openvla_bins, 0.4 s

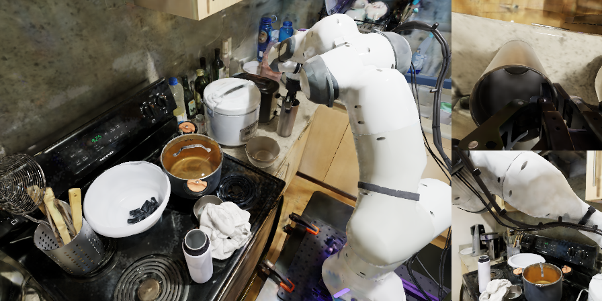R 285 -187 1159, 0 71 70, -42 64 -65, 5. Camera 806, 0 -70 -71

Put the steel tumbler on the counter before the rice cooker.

128 128 128 128 128 128 0
